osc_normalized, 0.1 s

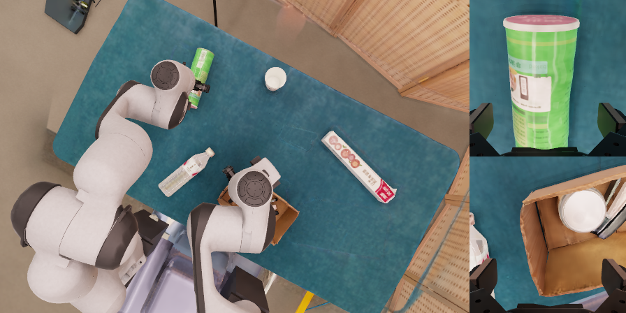R 406 9 228, -8 3 -100, -35 -94 0, 85. L 619 333 89, 20 6 -98, -24 97 1, 85. Camera 445 51 1196, 3 2 -100, 51 -86 0

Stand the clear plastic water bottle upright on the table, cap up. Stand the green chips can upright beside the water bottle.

[0.000, 0.089, -0.019, 0.012, 0.027, 0.003, -1.00, 0.000, 0.000, 0.000, 0.000, 0.000, 0.000, -1.00]
